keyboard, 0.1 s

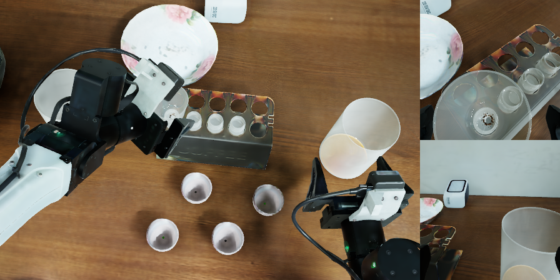R 243 672 238, -6 9 99, 100 4 5, 99. L -38 706 348, 59 62 53, 70 -6 -71, 89. Camera 856, 4 92 38, 100 -4 0

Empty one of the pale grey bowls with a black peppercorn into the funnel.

L> a4 r9 s4 q1
